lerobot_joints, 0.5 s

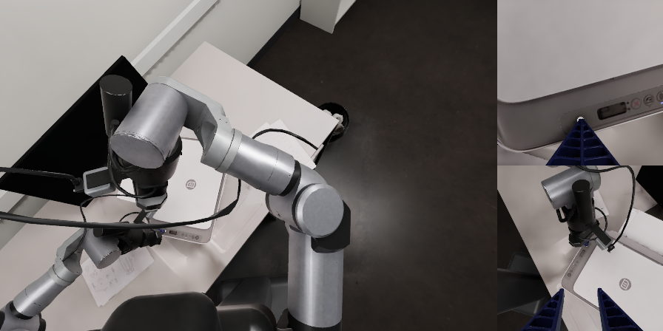R joints -116 -37 49 -68 -122 94 -121, 330 97 556, -20 57 -80, 96 26 -6, 36. L joints -16 77 -28 -127 67 66 71, 287 252 155, 18 -24 -96, -50 -86 12, 0. Camera 204 -193 1062, 32 9 -95, -10 -99 -12
{"right_j1.pos": -115.7, "right_j2.pos": -37.4, "right_j3.pos": 48.9, "right_j4.pos": -67.7, "right_j5.pos": -122.4, "right_j6.pos": 94.2, "right_j7.pos": -121.4, "right_grip.pos": 34, "left_j1.pos": -16.4, "left_j2.pos": 76.8, "left_j3.pos": -28.3, "left_j4.pos": -126.7, "left_j5.pos": 67.4, "left_j6.pos": 65.8, "left_j7.pos": 71.3, "left_grip.pos": 0}

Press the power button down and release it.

{"right_j1.pos": -115.7, "right_j2.pos": -37.4, "right_j3.pos": 48.9, "right_j4.pos": -67.7, "right_j5.pos": -122.4, "right_j6.pos": 94.2, "right_j7.pos": -121.4, "right_grip.pos": 35, "left_j1.pos": -16.3, "left_j2.pos": 76.0, "left_j3.pos": -28.9, "left_j4.pos": -125.9, "left_j5.pos": 66.6, "left_j6.pos": 65.6, "left_j7.pos": 71.6, "left_grip.pos": 0}
